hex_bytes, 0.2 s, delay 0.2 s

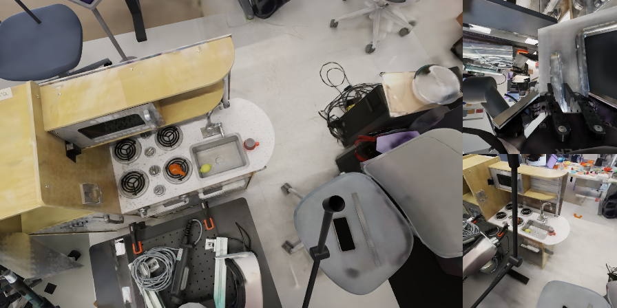R -549 745 -135, 64 52 57, -66 0 75, 23. Camera 1070, 0 96 29, 100 0 0

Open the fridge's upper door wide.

8BE7F56F088689D86AF46
